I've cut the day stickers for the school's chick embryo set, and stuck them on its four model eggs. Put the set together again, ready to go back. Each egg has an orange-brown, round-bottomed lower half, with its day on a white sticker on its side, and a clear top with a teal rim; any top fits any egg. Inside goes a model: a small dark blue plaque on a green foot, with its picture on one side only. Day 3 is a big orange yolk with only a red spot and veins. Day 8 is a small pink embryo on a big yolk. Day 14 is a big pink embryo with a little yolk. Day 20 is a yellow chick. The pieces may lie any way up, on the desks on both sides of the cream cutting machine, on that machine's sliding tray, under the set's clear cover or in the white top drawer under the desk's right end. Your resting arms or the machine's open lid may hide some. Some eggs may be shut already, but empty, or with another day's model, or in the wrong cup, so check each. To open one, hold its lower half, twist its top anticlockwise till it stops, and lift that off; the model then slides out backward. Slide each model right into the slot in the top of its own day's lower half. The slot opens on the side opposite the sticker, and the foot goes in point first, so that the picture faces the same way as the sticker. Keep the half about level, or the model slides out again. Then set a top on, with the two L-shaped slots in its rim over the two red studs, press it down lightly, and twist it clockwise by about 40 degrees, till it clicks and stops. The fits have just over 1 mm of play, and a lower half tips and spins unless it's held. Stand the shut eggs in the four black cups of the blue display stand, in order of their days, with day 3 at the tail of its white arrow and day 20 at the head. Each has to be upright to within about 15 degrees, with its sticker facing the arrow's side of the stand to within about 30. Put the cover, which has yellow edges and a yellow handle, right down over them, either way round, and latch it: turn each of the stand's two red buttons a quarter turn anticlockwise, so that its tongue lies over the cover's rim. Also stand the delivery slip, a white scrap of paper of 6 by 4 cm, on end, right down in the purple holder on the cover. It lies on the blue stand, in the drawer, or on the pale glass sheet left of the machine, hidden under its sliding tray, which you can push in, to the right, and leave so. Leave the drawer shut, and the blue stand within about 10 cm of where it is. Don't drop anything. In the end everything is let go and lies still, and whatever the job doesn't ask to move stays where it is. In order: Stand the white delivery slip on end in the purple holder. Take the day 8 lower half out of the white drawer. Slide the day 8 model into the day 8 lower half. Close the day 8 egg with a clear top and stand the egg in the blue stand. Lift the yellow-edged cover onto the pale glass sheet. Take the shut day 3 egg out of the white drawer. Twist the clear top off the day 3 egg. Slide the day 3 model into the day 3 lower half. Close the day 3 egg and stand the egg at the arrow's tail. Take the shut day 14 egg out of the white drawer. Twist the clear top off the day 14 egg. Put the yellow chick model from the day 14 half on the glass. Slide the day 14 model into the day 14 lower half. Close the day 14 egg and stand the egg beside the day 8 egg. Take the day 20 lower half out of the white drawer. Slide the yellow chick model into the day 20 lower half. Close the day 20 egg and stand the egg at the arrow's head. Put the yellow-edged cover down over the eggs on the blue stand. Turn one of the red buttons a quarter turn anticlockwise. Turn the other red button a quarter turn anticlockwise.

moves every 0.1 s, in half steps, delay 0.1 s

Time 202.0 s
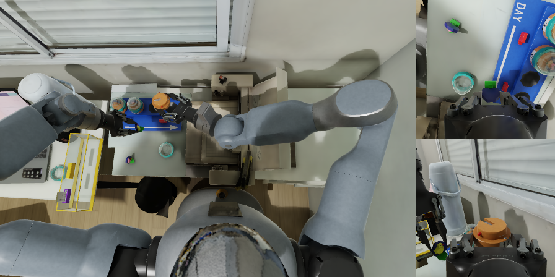C576 R444699333418531548553509585064e581626295 L420716310539592509481498598031e380583239

L488564465498504498490
L484564463
L486562473498502498490e489528521
L493556484e492528528
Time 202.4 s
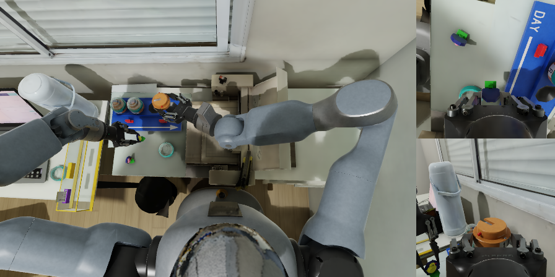C576 R444699333418531548553509585064e581626295 L418728303540591507483499599031e376589241

L493548492500502498490
L496538496
L496526500
L498520502
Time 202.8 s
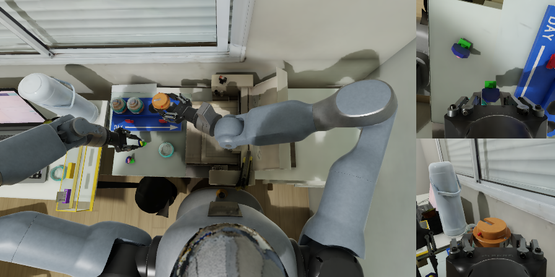C576 R444699333418531548553509585064e581626295 L416737300542591506485500599031e374594245

L500518504
L500518502
L502514504
L502512504
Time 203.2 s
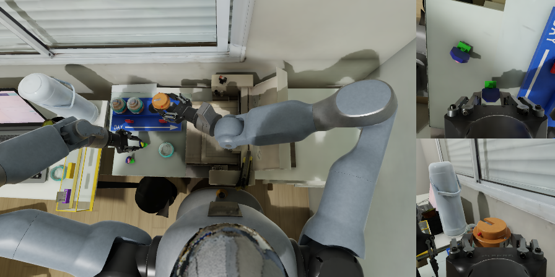C576 R444699333418531548553509585064e581626295 L416741300542591506485500599031e373597247

L500512504
L500514504
L500512504
L500506504
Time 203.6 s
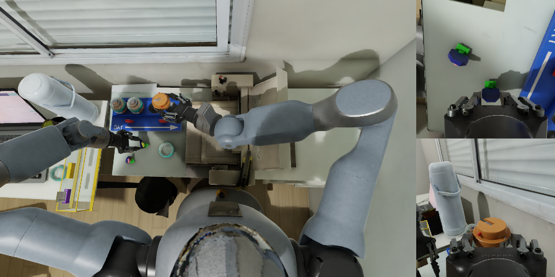C576 R444699333418531548553509585064e581626295 L416743300542591506485500599031e373598248

hold
L502500504
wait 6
L500504500
L500506500
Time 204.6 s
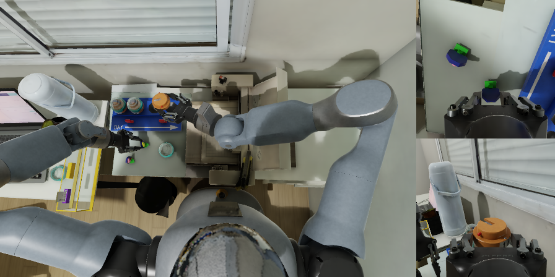C576 R444699333418531548553509585064e581626295 L416744301542591507485500599031e373599248

L498506500
L498504502
L500504502
L500506502
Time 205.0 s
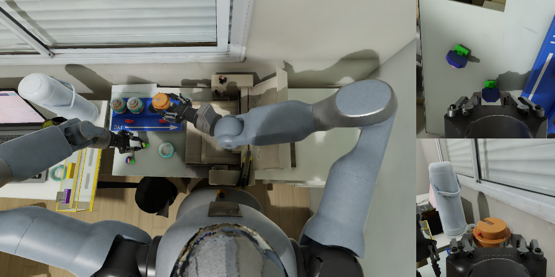C576 R444699333418531548553509585064e581626295 L416745301542591507485500599031e373600249

L498506502
hold
L500500500
hold
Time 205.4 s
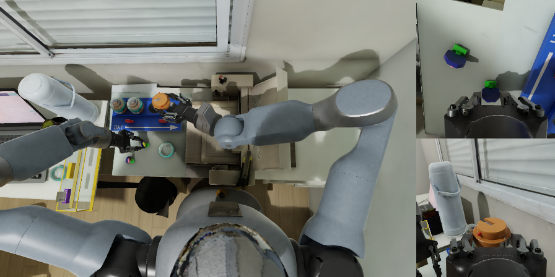C576 R444699333418531548553509585064e581626295 L417745301542591507485500599031e373600249

L500498500
L500496500
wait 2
L498500496
L498500496
hold
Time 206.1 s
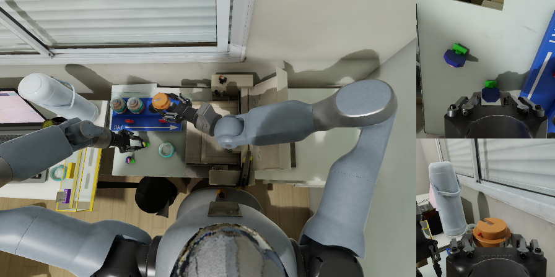C576 R444699333418531548553509585064e581626295 L417745301542591507485499599031e373600249

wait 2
L500500500500500500518
L500500500500500500518
L500500500500500500516
L500500500500500500506
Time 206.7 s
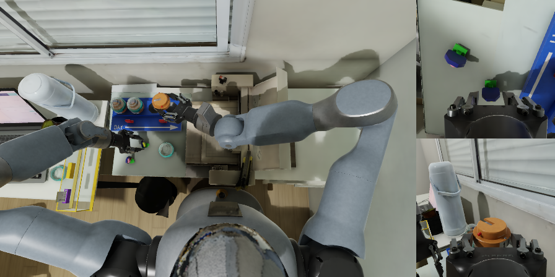C576 R444699333418531548553509585064e581626295 L417745301542591507485500599045e373600249

hold
hold
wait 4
L488476497500502500500
L476450495
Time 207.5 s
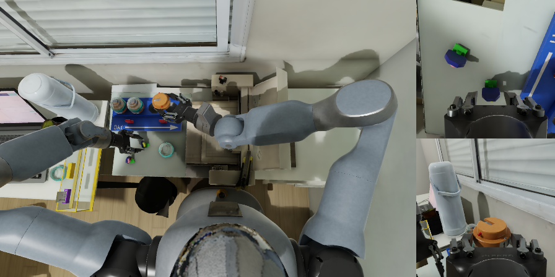C576 R444699333418531548553509585064e581626295 L416744301542591506485500599048e373599248

L468442496504518500500
L464446492508532500500
L449456487508534502500
L443464481504534504500
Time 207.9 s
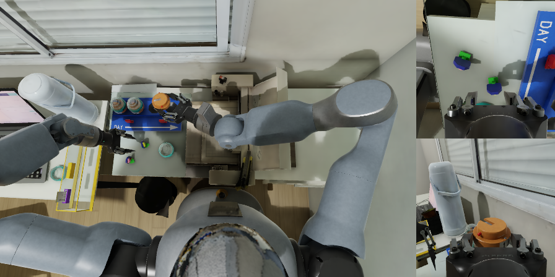C576 R444699333418531548553509585064e581626295 L410734298543590502501497600048e374593243

L444474471500534504500
L448480469500532502500
L463488480500520500500e480514469
L471496482498518500500e472528468
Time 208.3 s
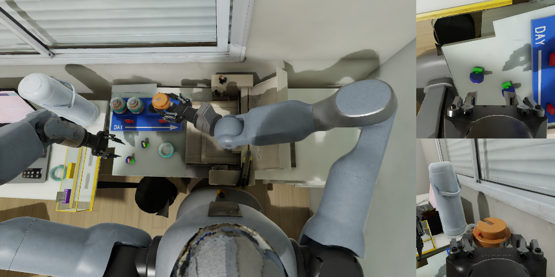C576 R444699333418531548553509585064e581626295 L400729291541591492524498597048e375590240

L479500483498522498500
L479500485498522500500
L489510491498512500500e479534483
L500518496e471542476
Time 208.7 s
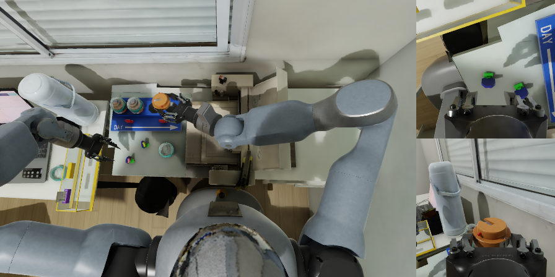C576 R444699333418531548553509585064e581626295 L396729287539591484537500593048e371594237

L506516504
L504510506
L502512502502502500500
L502514500e483530485
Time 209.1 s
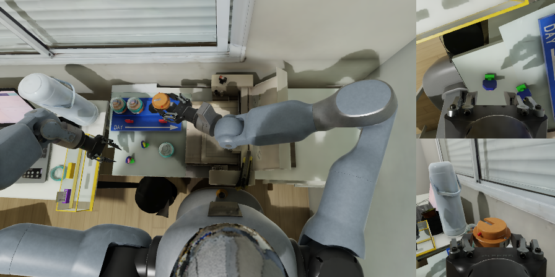C576 R444699333418531548553509585064e581626295 L397732287539591484538500593048e368600234

L504514500e481534483
L506510502
L502504504
hold
